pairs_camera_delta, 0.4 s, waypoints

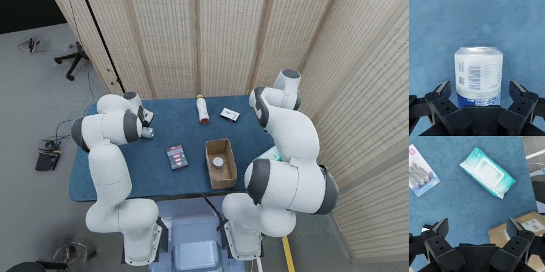R 318 -61 1099, -2 53 85, -27 81 -51, 85. L -380 -30 1380, -2 53 84, -26 81 -52, 85. Camera 1198, 1 -53 -85

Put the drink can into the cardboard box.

R: position x=+0 y=+0 z=+0 | L: position x=-1 y=+2 z=+9 rotation rx=+0.0 ry=+0.3 rz=-0.2 grip=-44
